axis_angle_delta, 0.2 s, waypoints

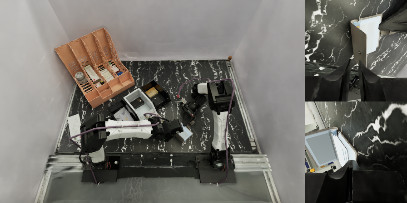R 226 -162 12, -50 71 -51, 31 -40 -86, 0. L 134 -76 90, 45 -21 -87, 54 -71 45, 13. Camera -182 10 962, 51 1 -86, 0 -100 -2

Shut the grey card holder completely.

right position: 0.2 -0.1 -0.5; rotation: -0.01 -0.95 0.32 1.6
left position: 0.5 -0.8 0.1; rotation: -0.81 -0.15 0.57 2.5; gripper: 0.0
